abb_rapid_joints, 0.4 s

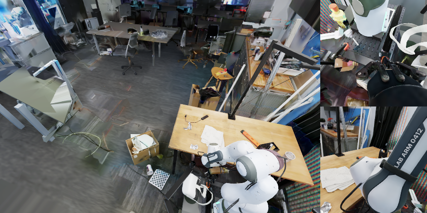R joints -4 0 37 -163 6 130 4, 155 123 -50, -51 -21 -83, -39 92 0, 19. Camera -365 410 1286, 66 22 -72, 32 -95 0
MoveAbsJ [-4.2,-0.2,36.8,-163.4,6.5,130.3,3.9], vmax, fine, tool0;
g_MoveTo 19.4;

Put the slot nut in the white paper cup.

MoveAbsJ [-4.5,3.3,36.2,-165.2,5.1,135.3,6.2], vmax, fine, tool0;
g_MoveTo 19.3;
